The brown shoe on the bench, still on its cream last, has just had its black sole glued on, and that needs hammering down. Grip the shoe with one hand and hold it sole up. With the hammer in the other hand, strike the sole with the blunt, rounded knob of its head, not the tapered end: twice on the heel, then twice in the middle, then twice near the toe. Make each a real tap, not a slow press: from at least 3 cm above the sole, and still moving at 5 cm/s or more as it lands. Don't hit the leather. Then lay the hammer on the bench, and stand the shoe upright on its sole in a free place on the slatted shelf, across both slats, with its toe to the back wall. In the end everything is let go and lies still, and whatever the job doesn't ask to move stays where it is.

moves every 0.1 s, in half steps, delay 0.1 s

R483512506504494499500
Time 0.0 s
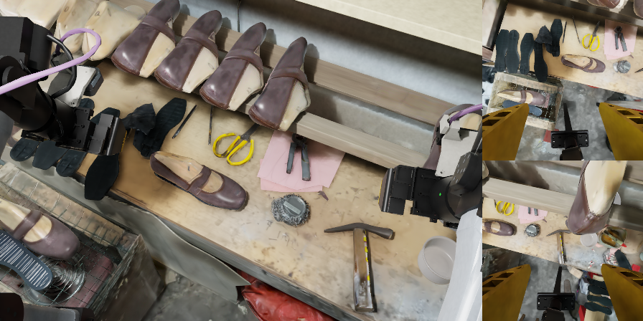C552 R566624326512587549597499476093 L435626361514588545597498474093

R466524512506486500500
R445536519512478498500
R434532525520474497500
R430528530527472497500
R453508529525480498500
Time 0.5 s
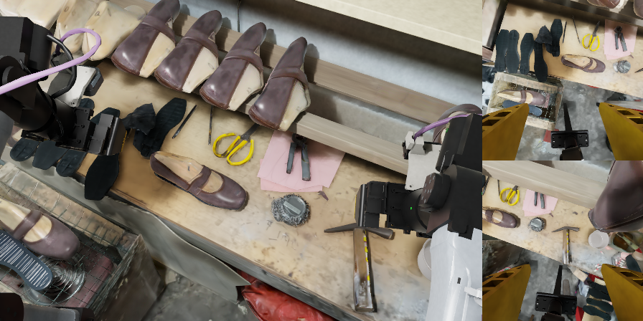C552 R558633327506587549599500488093 L435626361514588545597498474093

R453506535525480500500
R444512540526478502500
R426528538526472502500
R445512530522480503500
R448506533527480504500
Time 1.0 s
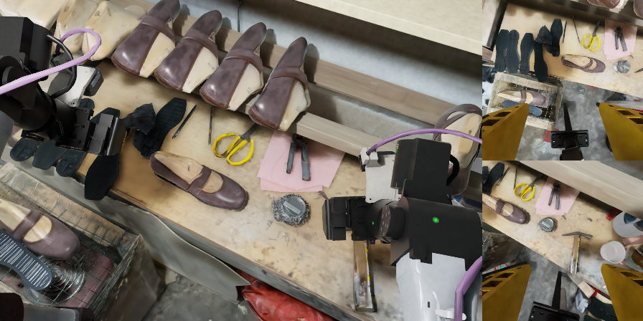C552 R547642330499584555600498504093 L435626361514588545597498474093

R443508537528478503500
R424522537527472505500
R443508532523478505500
R445504536525480506500
R439506538527476505500
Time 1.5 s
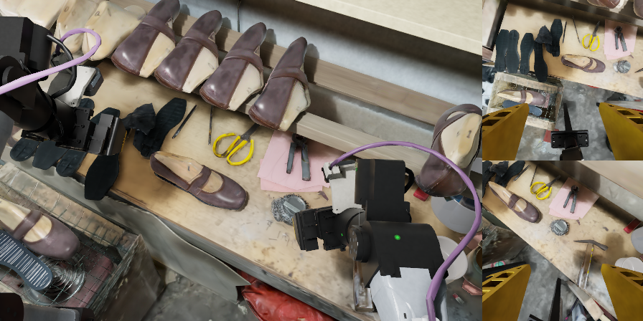C552 R537650334491580560598497518093 L435626361514588545597498474093

R421522536527470505500
R443508530523478507500
R442502533527478505500
R435502539530474507500
R420518538527468505500
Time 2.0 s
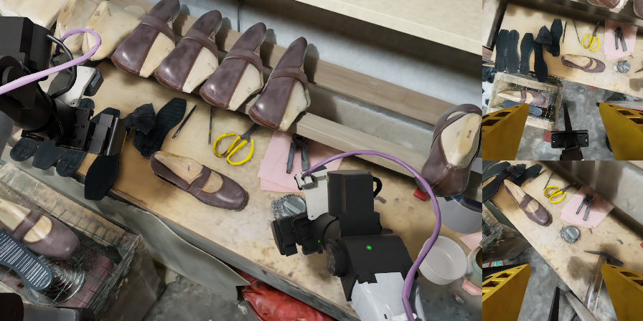C552 R526657338482575564595496531093 L435626361514588545597498474093

R441508531523476505500
R438508536523474505500
R433512538525472506500
R418526539525466506500
R436516529521472505500
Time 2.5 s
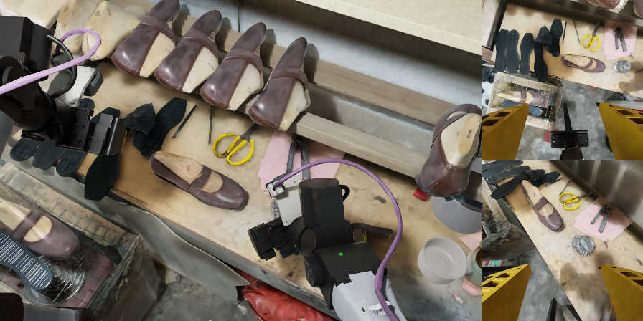C552 R515665342472570566589494544093 L435626361514588545597498474093

R435508533525472504500
R429504539529470505500
R417518541527466505500
R417526548525464506500
R420518557528464507500
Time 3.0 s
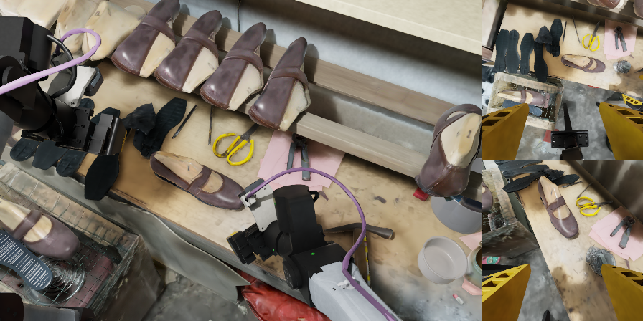C552 R504675346462566565581490557093 L435626361514588545597498474093

R425508560530464509500
R428500567530464509500
R428490580532464508500
R429482588533464510500
R433476593533466510500
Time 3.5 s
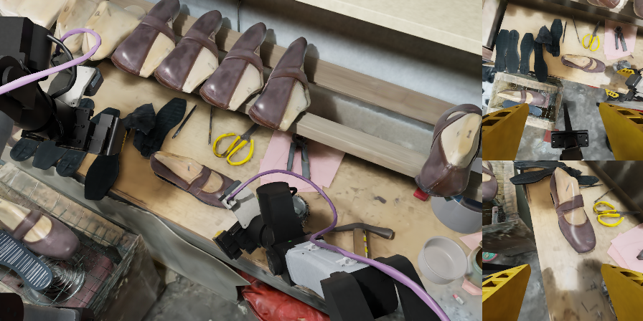C552 R494686356452563561570486570093 L435626361514588545597498474093

R443476585530468509500
R451476574526470508500
R460478561522474507500
R469480551520478508500
R476482536515484507500
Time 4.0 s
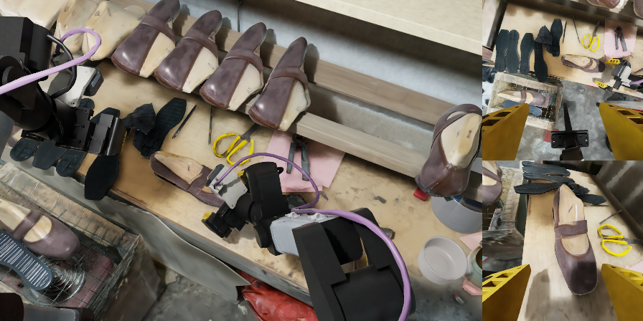C552 R486687369442556559560480578093 L435626361514588545597498474093

R479484531513486506500
R481484530513486506500
R481482532513488506500
R483486531513488506500
R483486529511488507500
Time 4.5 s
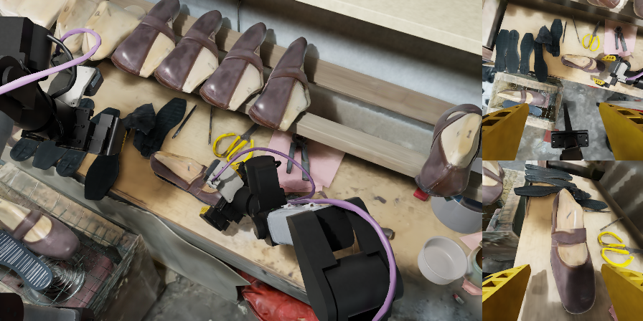C552 R484688373439554558556478580093 L435626361514588545597498474093

R483486529511488507500
R484484529510488505500
R486484522510490505500
R489484517510492505500
R489488512506492506500
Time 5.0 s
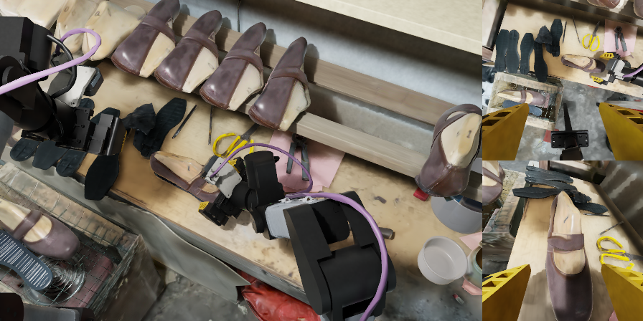C552 R483689376437553557554477581093 L435626361514588545597498474093

R491488511506492506500
R491488511506492506500
R491486511508494506500
R491486511508494504500
R492488507505496502500
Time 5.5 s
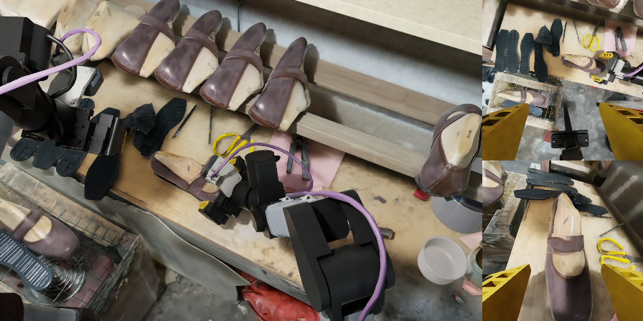C552 R482688377435551557553476582093 L435626361514588545597498474093

R495492504
hold
hold
hold
R494508506497500497500
R486514513492500494500
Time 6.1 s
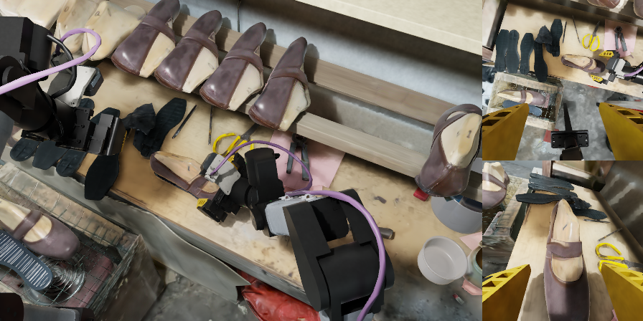C552 R481687378434549557552475582093 L435626361514588545597498474093

R471524527486500490500
R467538526480500486500
R472544512478500484500
R478554499475502481500
R486554496476506481500
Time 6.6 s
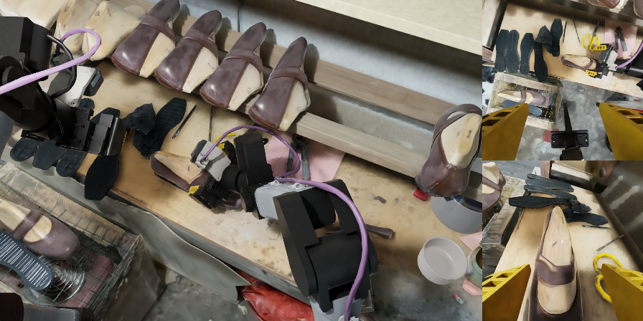C552 R476687385433551554549476583093 L435626361514588545597498474093

R488552502479506482500
R490548497481506481500
R494546496483506482500
R495542493483508482500
R496540495486508484500
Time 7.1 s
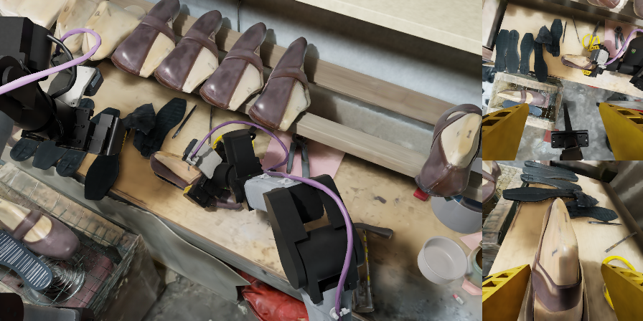C552 R472691388436558551548478585093 L435626361514588545597498474093

R496540495486508484500
R499540496486508484500
R502536495488508485500
R506532494489508487500
R509528490490508489500
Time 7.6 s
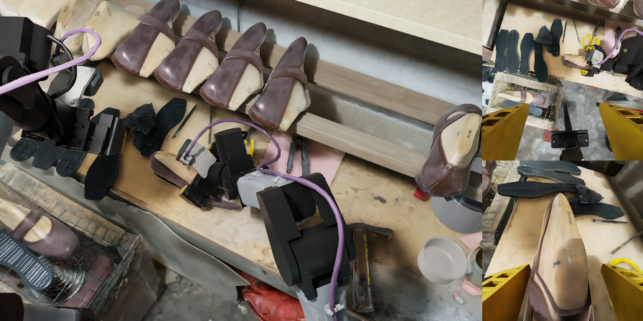C552 R470693389438561550548479585093 L435626361514588545597498474093

R509526490490506491500
R509526490490506491500
R509526490490506491500
R507524491492506490500
R504518492494504494500
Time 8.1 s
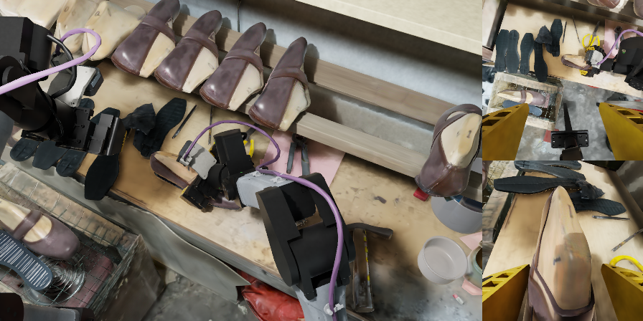C552 R471695388441564550549479585093 L435626361514588545597498474093

R501508496
hold
R498496501
R498496501
R498496501
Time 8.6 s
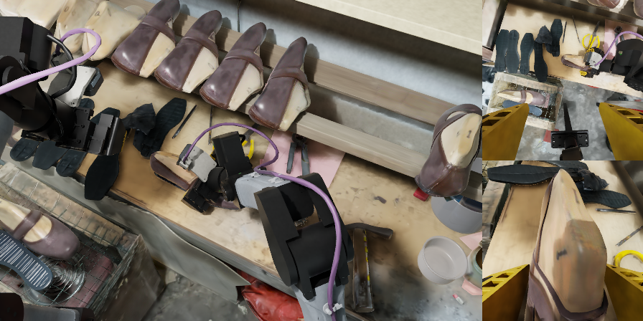C552 R472697387443566549549480585093 L435626361514588545597498474093

R498496501
R498496501
R498496501
R498496501
R498496501
R498496501
R498496501501500502460
R498496501501500502460
R499496504503500501460
R499496504503500501460
R499496503503500501460
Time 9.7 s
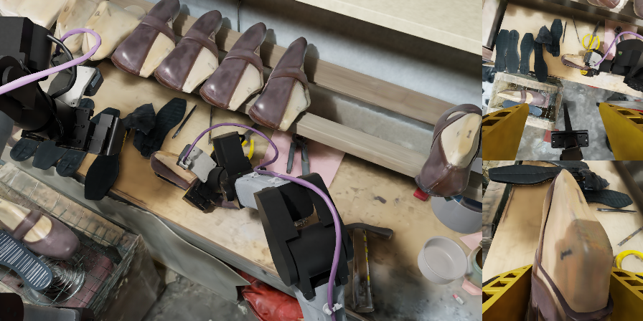C552 R471697387443567548549481585080 L435626361514588545597498474093

R499496504
R499496504
R499494503
R499496503
R497488499508498499490
R494480496512494498490
R492464488524490496490
R487450481534484495490
R488442479544480493490
R489436481549478494490
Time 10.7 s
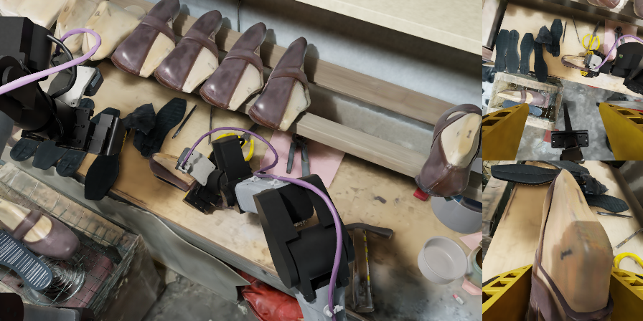C552 R471697386443564551546473585080 L435626361514588545597498474093

R492430484553476494490
R495426491556476496490
R496424495559474494490 L503508501499508498500
R499422498562472496490 L506514504501514497500
R497420497564472495490 L513530506502530495500
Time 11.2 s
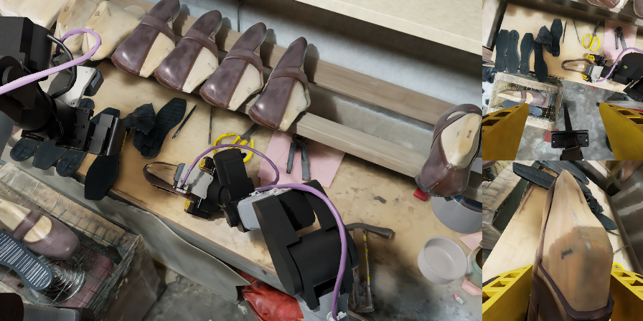C552 R470695382438554557533452581080 L435627360515588545596498473093

R501418497568472494490 L517538511503542490500
R506420500569472493490 L520540514507550489500
R509420501569474491490 L527536516510556486500
R514422504569474491490 L530538519510560486500
R516422505571476492490 L530540519510562486500
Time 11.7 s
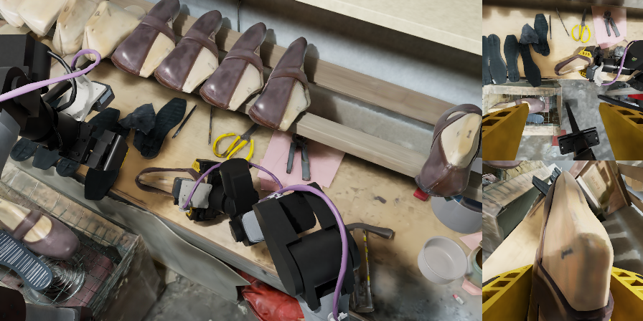C552 R469691379430541559518431570080 L437635361527588538588494453093

R515420506572476494490 L531542521509562484500
R510420503575474495490 L529544517509560484500
R502418499575472497490 L531542515509560482500
R497416497576470499490 L530542513509560482500
R495414493576468499490 L529544511507560483500
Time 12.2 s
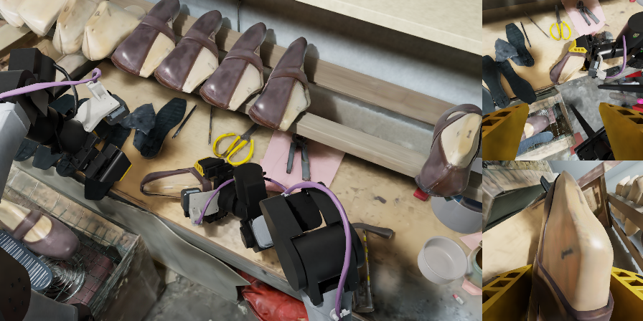C552 R472688379425530559505414550080 L440645364543586528567490426093

R495412493578468500490 L529546509507560483500
R497410491578468500490 L534548505505554484500
R496408489578468500490 L538548500504550482500
R496412489566474502490 L532532495503536484500
R495414491561478504490 L534528495502526487500
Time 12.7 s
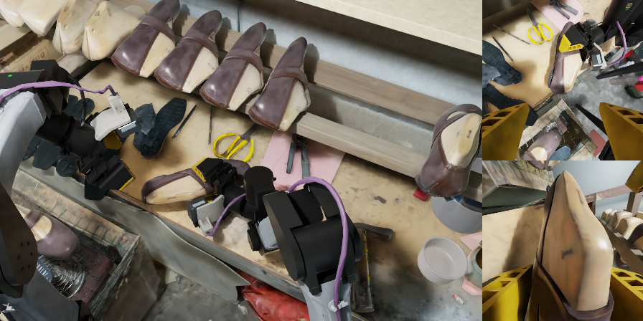C552 R472686378417517553496403525080 L443655367554583514541489409093

R495418493556480504490 L536524494502520487500
R498422494554482503490 L540528493500518487500
R501426497550484504490 L538528493498516488500
R502426499548486505490 L532524495496514489500
R501426502546488505490 L530520494496512489500
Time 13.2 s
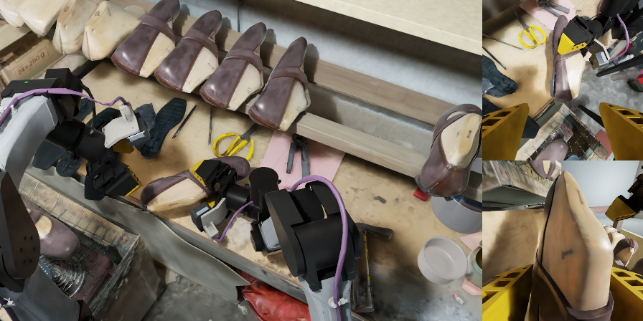C552 R472683376412511547493401510080 L447659368556582511531491405093

R499426503544490504490 L529518492496510489500
R499426504544490504490 L530518490494510489500
R499426504542490505490 L530518490494510487500
R502428506540492505490 L526514491494510487500
R503432508536494507490 L521512488494508489500
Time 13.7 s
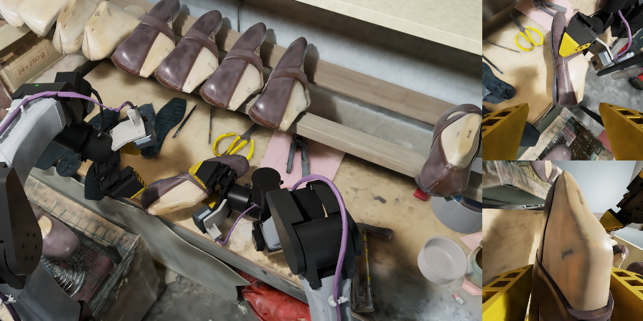C552 R471682375410508544492400501080 L449662369557581509528491404093

R503436508532496506490 L519506489494506489500
R503438508530496507490 L519504487492506490500
R503438508530496507490 L518504485492506490500
R501442508527498505490 L518504485492506490500
R502452506523498505490 L516504486493504492500
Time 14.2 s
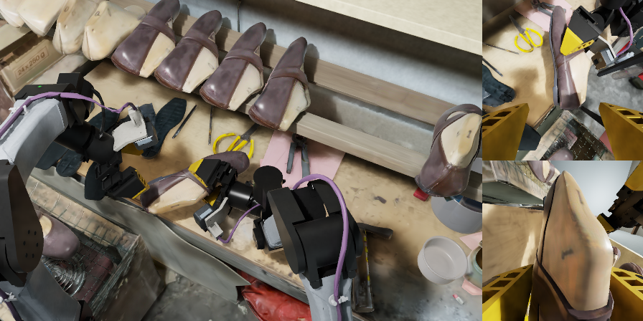C552 R472679375409504542493400494080 L450663369559580509526492404093

R501468502514500504490 L511502488494502494500
R500478500509500501490 L505502490494502496500
R501484502 L502500493
R501488502 L499502492
R501490502 L498500494
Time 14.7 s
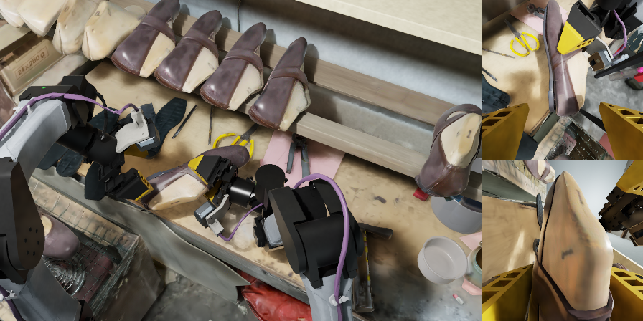C552 R472675376409499541495401487080 L452663368562578506524489404093

R501490502 L499498496
R501490502
R501490502
R501490502
R501492502
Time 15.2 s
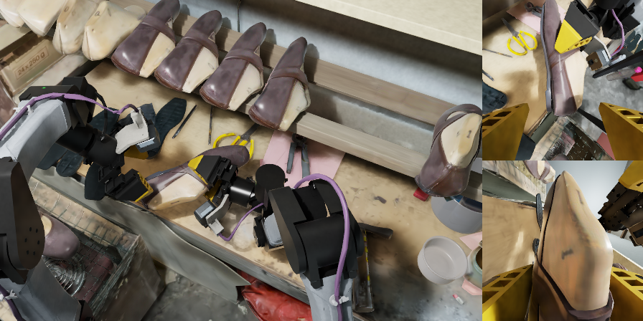C552 R472674376409499541495401486080 L452664367562578505524487404093

hold
R500504500
R500508500
R500508500
R500508500
R500508500
R500508500
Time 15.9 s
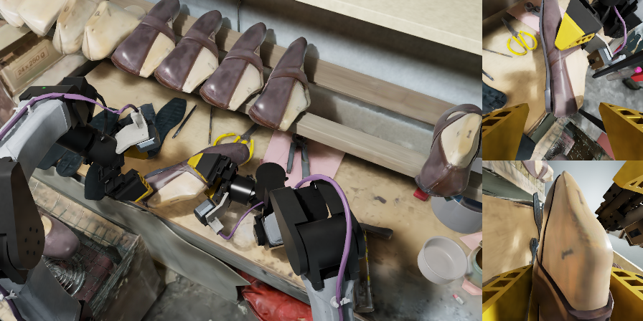C552 R472673376409498541495401485080 L452664367562578505524487404093

R500506500
R500506500
R500506500
R500504500
hold
L508508499503500501500
L518518498505502502500
L531532498505504502500
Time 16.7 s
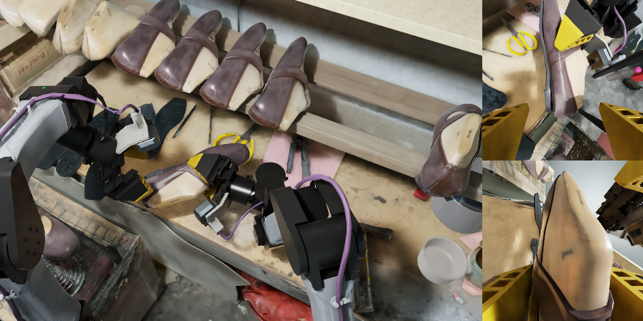C552 R472673376409499541495401486080 L452664367562578505523487404093

L537542498508504504500
L533538503510502503500
L520524508510500505500
L513518514511498502500
L511518513510496503500
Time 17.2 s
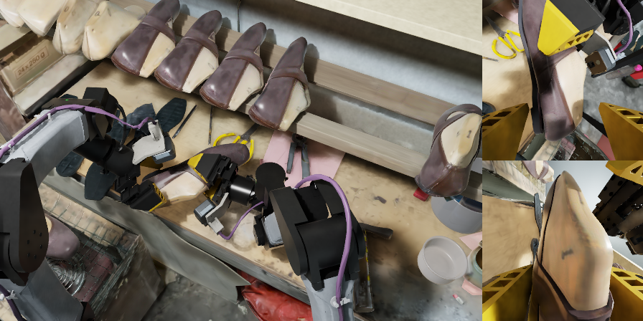C552 R472673376409499541495401486080 L459670365562579502519487403093

L513524508508498504500
L513522508508498504500
L511522509507498502500
L507518508505496502500
L507520508505496502500
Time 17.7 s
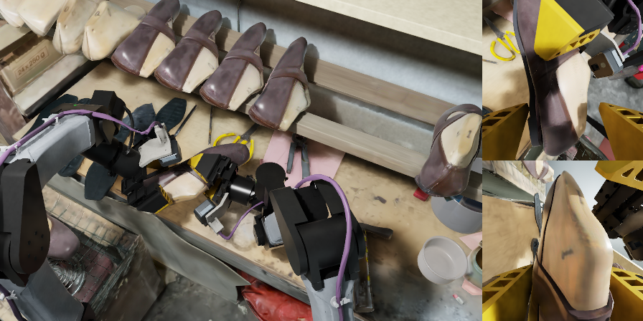C552 R472673376409499541495401486080 L461672366562579503519488403093

L511522507
L508522506
L504518505
L501514504
L501514504
